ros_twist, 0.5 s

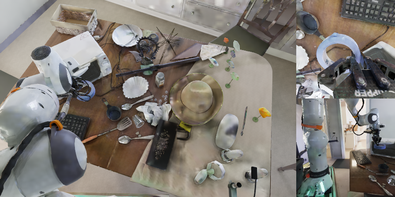R 561 195 184, 13 1 -99, 1 100 1, 18. Camera 82 -193 1038, 46 1 -89, 3 -100 0

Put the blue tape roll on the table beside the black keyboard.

twist: {linear: {x: -0.022, y: 0.005, z: -0.108}, angular: {x: 0.00, y: 0.01, z: 0.00}}
gripper: {position: 0.000}
